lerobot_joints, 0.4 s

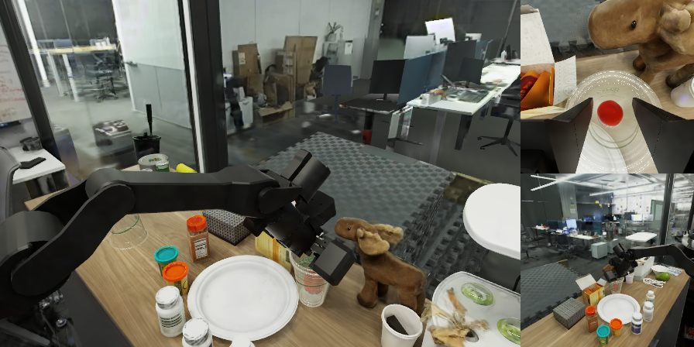R joints -11 151 133 -34 0 0, 638 -120 105, 60 -12 -79, -18 -98 1, 47. Camera 223 -361 510, 65 61 -44, 68 -73 -1
{"j1.pos": -10.6, "j2.pos": 151.2, "j3.pos": 133.0, "j4.pos": -34.1, "j5.pos": 0.0, "j6.pos": -0.2, "grip.pos": 54}

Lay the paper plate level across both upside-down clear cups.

{"j1.pos": -10.7, "j2.pos": 149.9, "j3.pos": 131.8, "j4.pos": -34.1, "j5.pos": 0.0, "j6.pos": -0.1, "grip.pos": 50}
